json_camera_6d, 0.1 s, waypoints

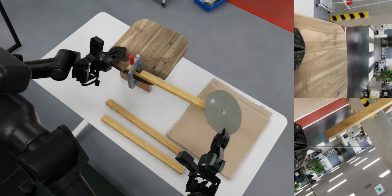R 293 126 1173, 45 -76 47, 45 -26 -86, 2. L -103 -217 1404, 60 -44 67, 78 52 -35, 0. Camera 1270, -1 -54 -84
{"right": {"position": [0.293, 0.126, 1.173], "rotation": [-0.775, -0.592, -0.222, 0.446, -0.263, -0.856], "gripper": 0.002}, "left": {"position": [-0.103, -0.217, 1.404], "rotation": [0.194, -0.730, -0.655, 0.775, 0.524, -0.353], "gripper": 0.000}}

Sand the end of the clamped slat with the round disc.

{"right": {"position": [0.284, 0.134, 1.194], "rotation": [-0.431, -0.657, -0.618, 0.753, 0.115, -0.648], "gripper": 0.000}, "left": {"position": [-0.103, -0.214, 1.406], "rotation": [0.206, -0.730, -0.651, 0.772, 0.530, -0.350], "gripper": 0.000}}
